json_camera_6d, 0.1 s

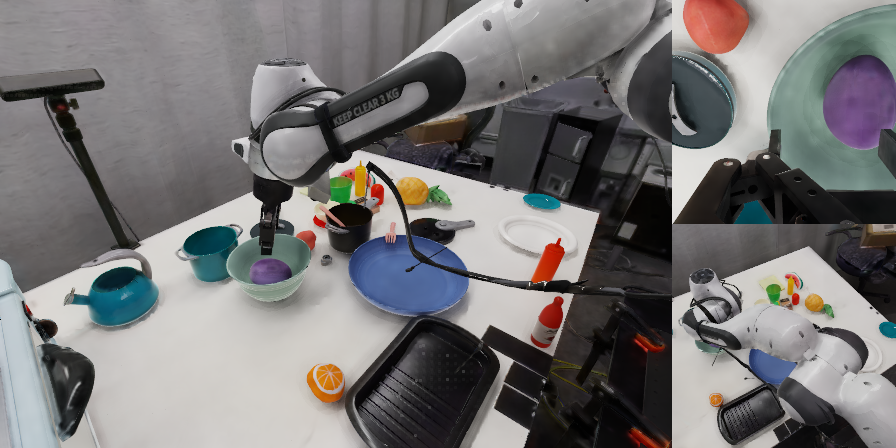R -138 34 687, -17 79 59, 5 61 -79, 72. Camera 496, -2 -85 -53
{"arm": {"position": [-0.138, 0.034, 0.687], "rotation": [0.984, 0.108, 0.144, 0.050, 0.605, -0.794], "gripper": 0.072}}

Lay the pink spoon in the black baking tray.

{"arm": {"position": [-0.077, -0.032, 0.706], "rotation": [0.983, 0.183, -0.009, -0.112, 0.562, -0.819], "gripper": 0.046}}
